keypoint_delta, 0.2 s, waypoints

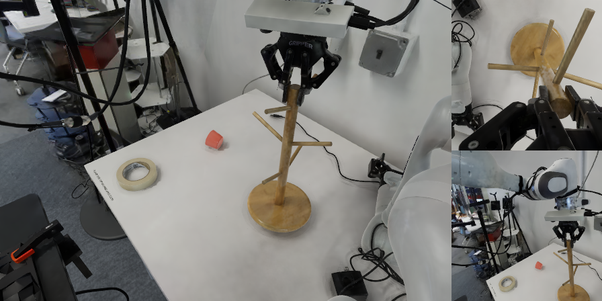R 128 278 459, 3 100 -2, -88 4 47, 24. Camera 631, 0 67 74, 100 0 0

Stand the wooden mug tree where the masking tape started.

R510513507473501516514498493
